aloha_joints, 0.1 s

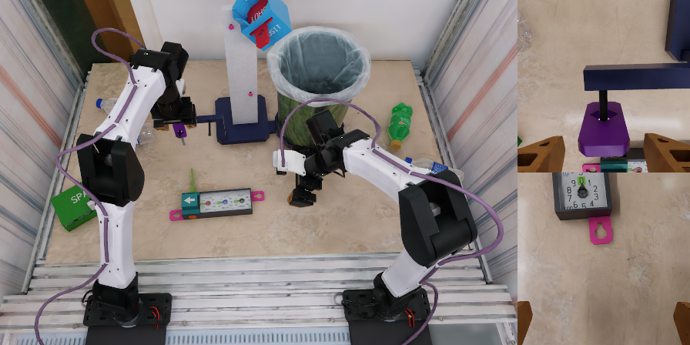R joints 25 94 62 -38 -25 -60, 293 -92 103, 10 51 -85, 99 -5 9, 93. L joints -14 127 125 -82 -2 -19, 437 202 152, 10 1 -100, 7 -100 -1, 47. Camera -168 -5 967, 49 0 -87, -2 -100 -1
[-0.237, 2.224, 2.181, -1.434, -0.029, -0.336, 0.51, 0.431, 1.641, 1.081, -0.661, -0.445, -1.052, 1.00]

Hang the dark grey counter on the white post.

[-0.240, 2.235, 2.281, -1.525, -0.027, -0.339, 0.51, 0.683, 1.900, 1.449, -0.968, -0.166, -0.860, 1.00]
